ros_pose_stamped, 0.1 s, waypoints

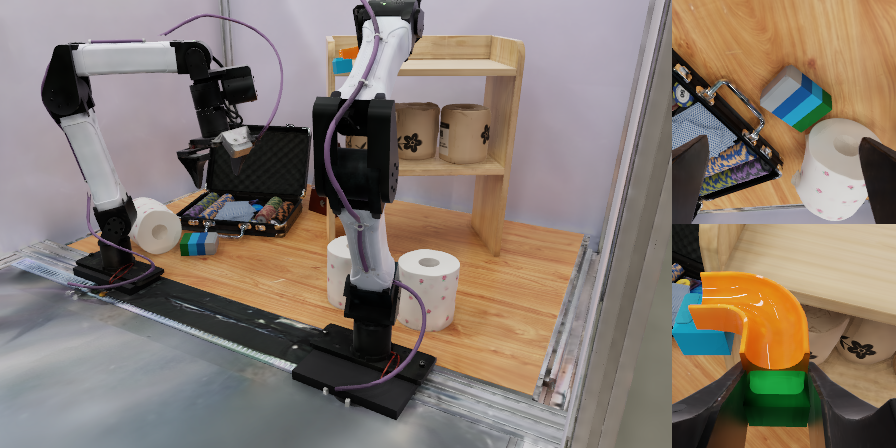R 269 -164 459, 73 67 -14, 68 -72 11, 33. L 154 136 213, 3 -18 -98, -96 27 -8, 89. Camera -668 -616 553, 80 45 -38, 49 -87 0
right_pose: {position: {x: 0.2688, y: -0.1640, z: 0.4594}, orientation: {x: -0.688, y: -0.311, z: -0.623, w: 0.204}}
right_gripper: {position: 0.0328}
left_pose: {position: {x: 0.1539, y: 0.1361, z: 0.2130}, orientation: {x: 0.599, y: -0.795, z: 0.082, w: 0.045}}
left_gripper: {position: 0.0892}

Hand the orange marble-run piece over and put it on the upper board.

right_pose: {position: {x: 0.3282, y: -0.1878, z: 0.4994}, orientation: {x: -0.667, y: -0.189, z: -0.697, w: 0.182}}
right_gripper: {position: 0.0000}
left_pose: {position: {x: 0.1789, y: 0.1732, z: 0.1630}, orientation: {x: 0.737, y: -0.673, z: 0.045, w: 0.033}}
left_gripper: {position: 0.0887}
